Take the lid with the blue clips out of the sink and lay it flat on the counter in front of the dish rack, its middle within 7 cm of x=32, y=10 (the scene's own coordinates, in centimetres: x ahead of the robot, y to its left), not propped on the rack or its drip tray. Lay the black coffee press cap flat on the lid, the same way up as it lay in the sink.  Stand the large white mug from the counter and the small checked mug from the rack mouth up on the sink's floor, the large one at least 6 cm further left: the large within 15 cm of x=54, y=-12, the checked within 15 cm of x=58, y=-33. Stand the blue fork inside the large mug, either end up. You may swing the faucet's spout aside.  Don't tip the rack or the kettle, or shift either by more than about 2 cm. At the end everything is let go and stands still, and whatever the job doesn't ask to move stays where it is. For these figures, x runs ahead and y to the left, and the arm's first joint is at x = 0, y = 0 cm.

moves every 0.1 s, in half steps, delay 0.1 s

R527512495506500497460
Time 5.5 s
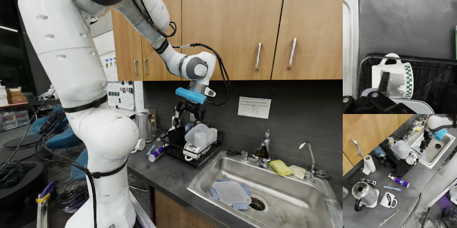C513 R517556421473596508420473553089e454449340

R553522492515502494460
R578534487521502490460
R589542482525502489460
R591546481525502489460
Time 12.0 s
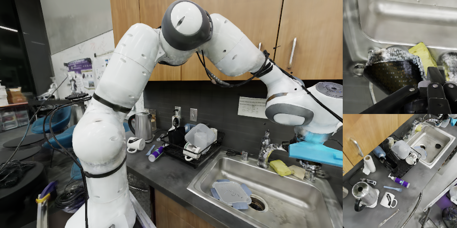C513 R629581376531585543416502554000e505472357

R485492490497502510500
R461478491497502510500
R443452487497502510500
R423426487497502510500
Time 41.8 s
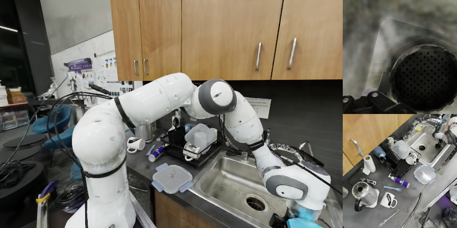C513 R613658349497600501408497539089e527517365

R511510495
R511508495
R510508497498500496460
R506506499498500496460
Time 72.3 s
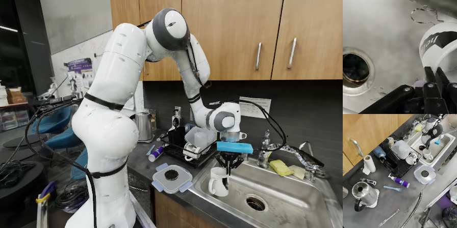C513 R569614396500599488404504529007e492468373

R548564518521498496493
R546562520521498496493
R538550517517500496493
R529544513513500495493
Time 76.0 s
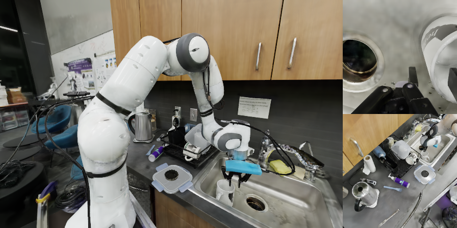C513 R579631399503600502404502528040e505480373

R449364526485508490500
R423364541480514486500
R401372553476518479500
R395378556475520477500
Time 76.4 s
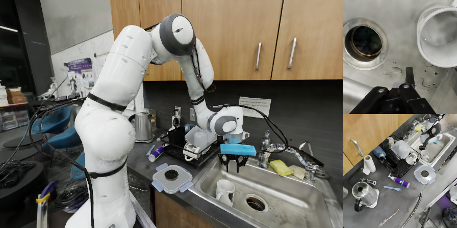C513 R575613405510599497405510530045e493469372

R397382552475522475500
R406380547475522475500
R410384548475524471500
R414386550474524465500
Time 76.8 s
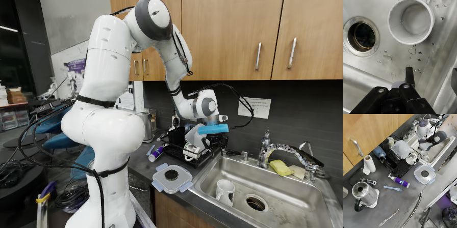C513 R558596416520597484409525534045e475459371

R424410549476522463500
R434432549480520461500
R446450546482518462500
R472466529486514468500
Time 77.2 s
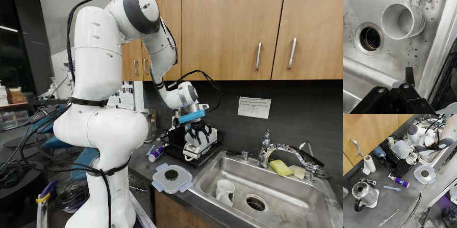C513 R543585426532591473417541537045e466455367

R476476535486514466500
R477484546486514462500
R469490559485514456500
R464500570485512454500
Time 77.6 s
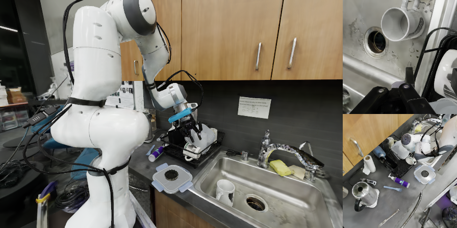C513 R532584431542584465425553538045e462455370

R467508573485510454500
R478510568485510456500
R489508561489510458500
R500504554490508463500
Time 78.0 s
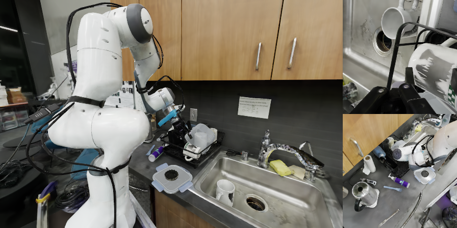C513 R522587438552575459434566537045e458459379

R506500549492506465500
R511496544494506469500
R511492540495506471500
R512490538497504473500
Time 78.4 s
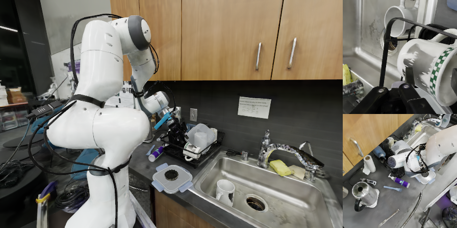C513 R520589441557570456439571535045e455462385

R512490536497504473500
R510490535497504475500
R510490535497504475500
R512490534497502477500
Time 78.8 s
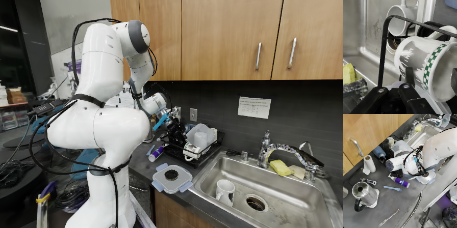C513 R518590443559566454443575535045e453464388

R515488530499502478500
R517486526500502480500
R520486522500502482500
R520484522500502482500
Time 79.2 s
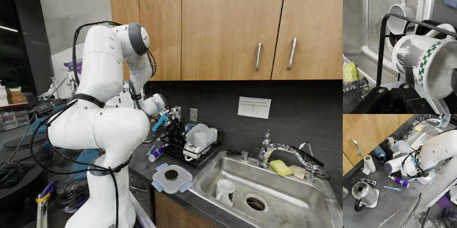C513 R517590444560565454444576534045e452465390

R520484522500502482500
R516488520500502486500
R510494515499502490500
R507498509
